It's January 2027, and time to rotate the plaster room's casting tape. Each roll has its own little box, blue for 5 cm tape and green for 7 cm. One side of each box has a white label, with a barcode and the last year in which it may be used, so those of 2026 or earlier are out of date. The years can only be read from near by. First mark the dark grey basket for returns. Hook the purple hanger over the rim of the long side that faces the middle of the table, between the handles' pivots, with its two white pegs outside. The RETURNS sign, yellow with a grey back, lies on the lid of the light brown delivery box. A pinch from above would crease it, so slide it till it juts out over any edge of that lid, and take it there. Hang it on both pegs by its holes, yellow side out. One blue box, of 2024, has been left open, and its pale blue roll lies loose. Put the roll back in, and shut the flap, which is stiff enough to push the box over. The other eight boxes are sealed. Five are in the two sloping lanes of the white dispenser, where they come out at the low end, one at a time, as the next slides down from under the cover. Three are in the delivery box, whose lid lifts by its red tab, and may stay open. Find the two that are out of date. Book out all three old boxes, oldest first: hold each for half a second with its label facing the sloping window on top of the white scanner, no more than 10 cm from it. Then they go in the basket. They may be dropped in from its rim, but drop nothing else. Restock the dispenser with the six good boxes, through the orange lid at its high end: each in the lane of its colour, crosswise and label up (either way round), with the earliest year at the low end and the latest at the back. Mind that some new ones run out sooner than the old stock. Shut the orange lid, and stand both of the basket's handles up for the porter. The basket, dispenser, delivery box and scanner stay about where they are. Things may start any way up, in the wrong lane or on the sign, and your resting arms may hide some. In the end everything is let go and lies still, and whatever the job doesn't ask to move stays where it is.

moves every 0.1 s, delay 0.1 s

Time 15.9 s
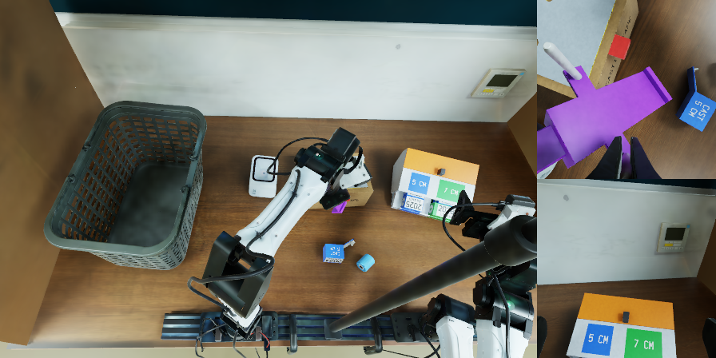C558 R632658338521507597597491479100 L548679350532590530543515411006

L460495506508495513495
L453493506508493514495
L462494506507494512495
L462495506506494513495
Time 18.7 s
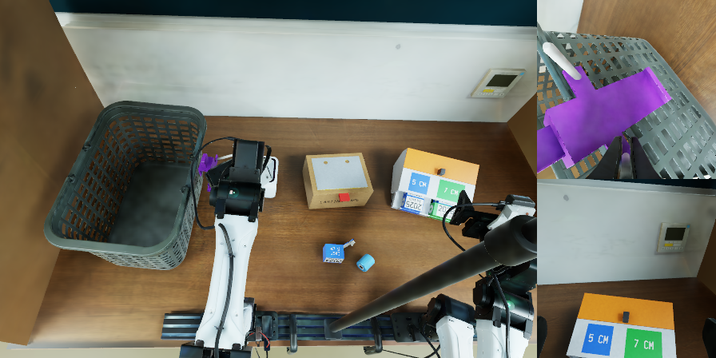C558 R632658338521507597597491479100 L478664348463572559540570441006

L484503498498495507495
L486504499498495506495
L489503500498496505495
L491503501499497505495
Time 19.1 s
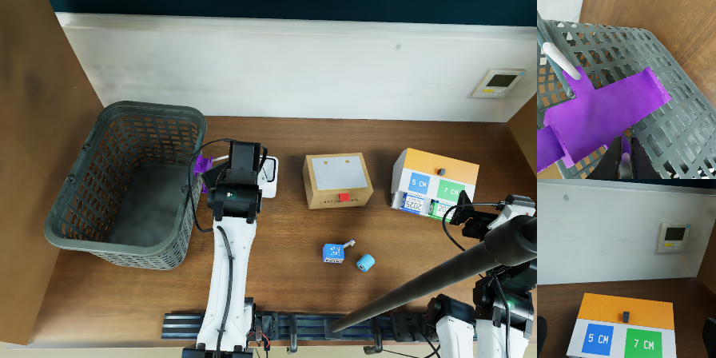C558 R632658338521507597597491479100 L476664348460571558539571441006

L492503501499497504495
L493503500498497504495
L493503500498496504495
L494503501498497503495
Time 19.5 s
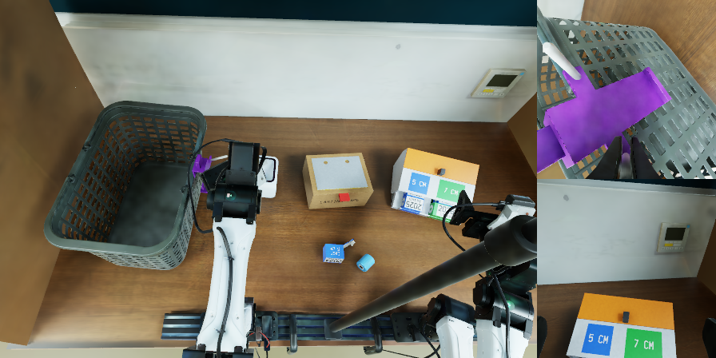C558 R632658338521507597597491479100 L475664348459570559539571442006

L496504501498498502495
L498504501
L499502501
hold
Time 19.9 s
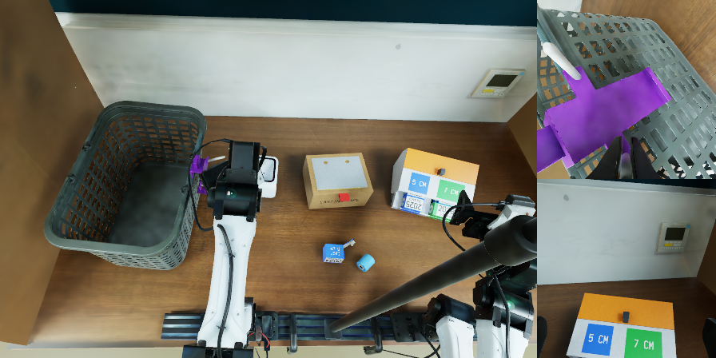C558 R632658338521507597597491479100 L474665348456570556538572441006

hold
hold
hold
L493500501501500500507
L485500501500500501500
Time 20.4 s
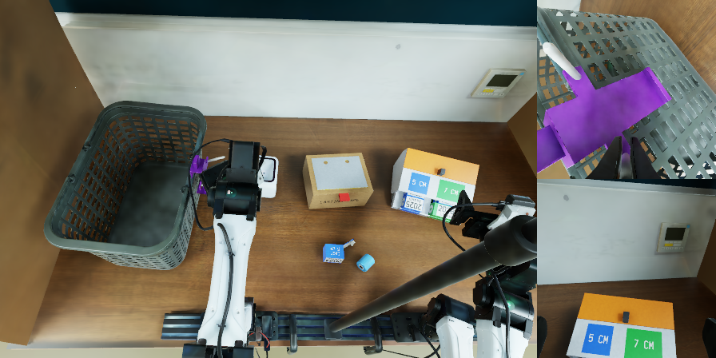C558 R632658338521507597597491479100 L473665348455570556538572441006

L482502500499502502500
L483502500499504501500
L490502500499504501500
L494499498499503502500
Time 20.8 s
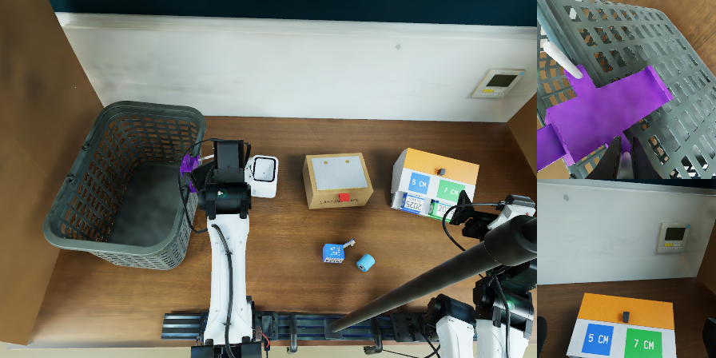C558 R632658338521507597597491479100 L467666349454569556539572443006

L500503498499503502500
L502508499
L502511498
L502511498
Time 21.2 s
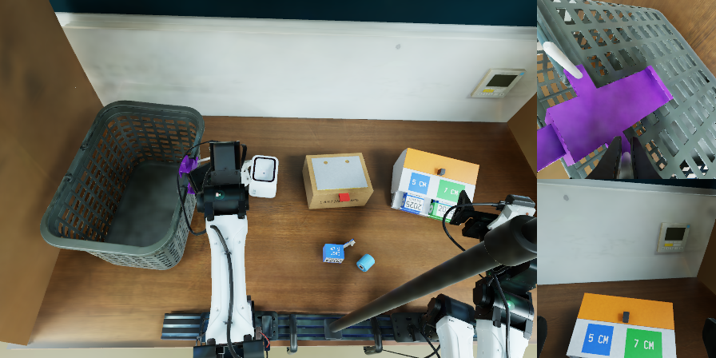C558 R632658338521507597597491479100 L466668349454569556537572441006

L503510498
L503509498
L504508498
L504508498
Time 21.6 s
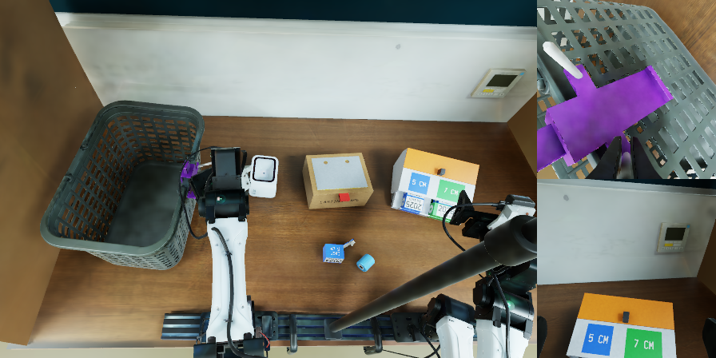C558 R632658338521507597597491479100 L466673349454569555537572441006

L504505498
L504504498
L504501499
L504501499
